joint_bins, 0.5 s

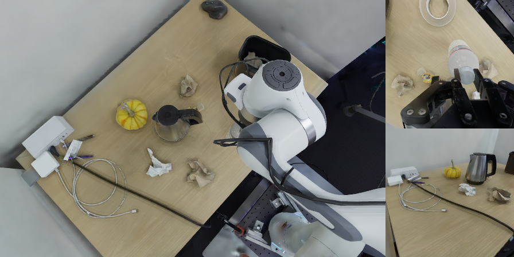R joints -4 -24 -13 -135 -3 110 -57, 401 -126 292, -3 2 -100, -66 75 4, 27. Camera 397 114 1069, 14 -16 -98, -75 -67 0

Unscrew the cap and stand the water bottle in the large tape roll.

121 124 108 121 118 132 89 1
